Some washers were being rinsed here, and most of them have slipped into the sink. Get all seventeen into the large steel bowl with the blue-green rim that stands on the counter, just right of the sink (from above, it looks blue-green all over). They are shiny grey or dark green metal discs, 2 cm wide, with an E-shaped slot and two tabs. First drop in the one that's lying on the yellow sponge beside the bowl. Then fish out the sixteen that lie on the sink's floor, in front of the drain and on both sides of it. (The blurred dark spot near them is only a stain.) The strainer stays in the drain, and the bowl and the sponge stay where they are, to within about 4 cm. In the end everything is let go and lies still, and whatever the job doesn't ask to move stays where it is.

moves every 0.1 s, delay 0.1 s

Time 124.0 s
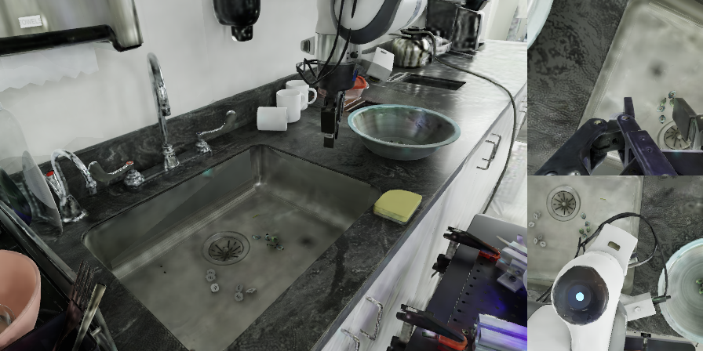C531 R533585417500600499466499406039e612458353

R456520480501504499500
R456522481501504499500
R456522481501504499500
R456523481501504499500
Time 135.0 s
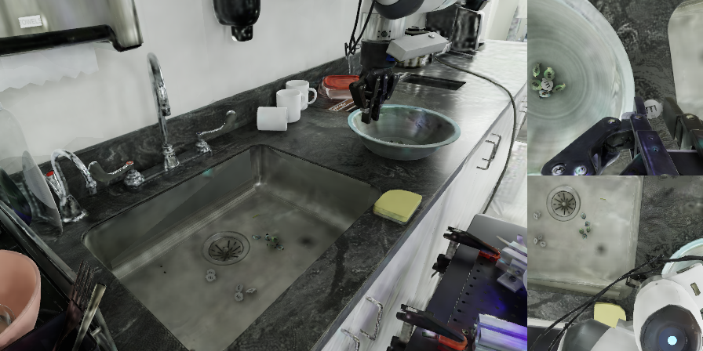C531 R560578434500600499417499444021e622457349

R540507528501501500490
R539513528501501500490
R537518529502501500490
R533527530502501499490
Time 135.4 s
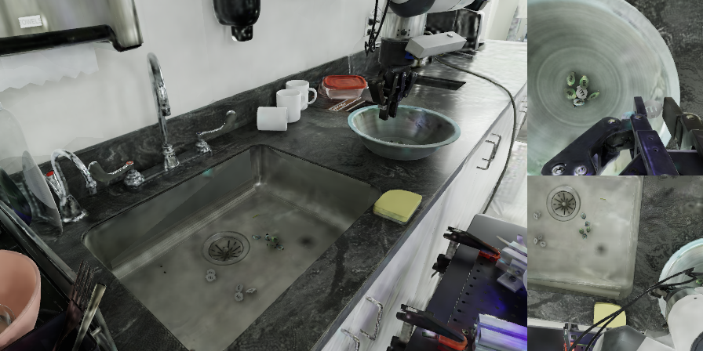C531 R572580440500600498415498448021e623457351

R530534529502501499490
R523539526
R518540523502500499490
R512536520
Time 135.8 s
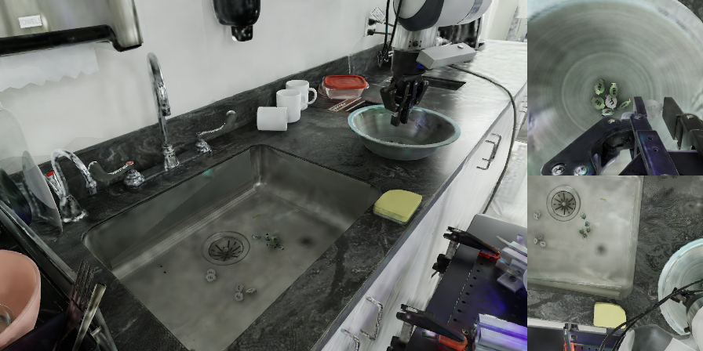C531 R581587446500600498413499451021e621458355

R507526516
R504522514
R502519512502499501490
R501518512
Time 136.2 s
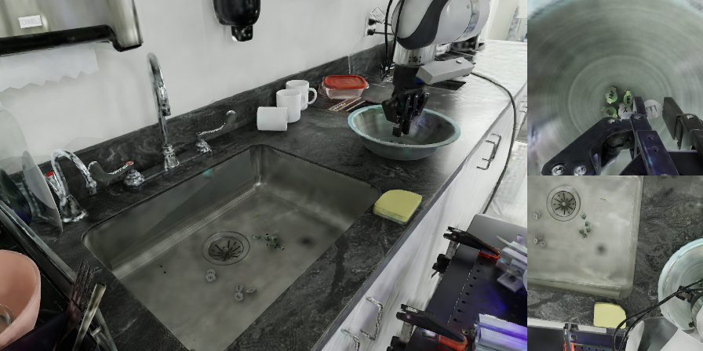C531 R584595448502600498412500452021e618459361

R501517511
R501516510
R501516510502499502490
R501515509
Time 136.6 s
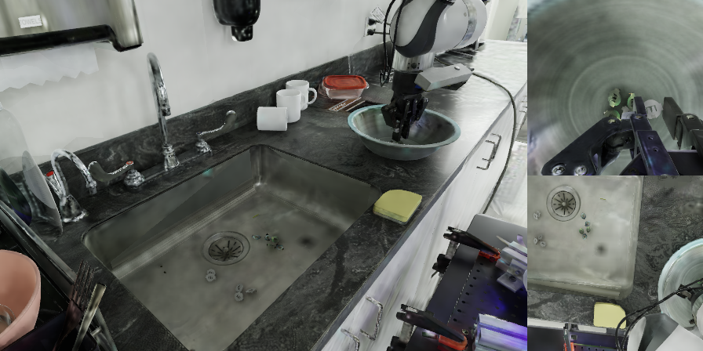C531 R584598449502600498412501453021e616460364

R501515509
R501512509
R500510509
R500507509
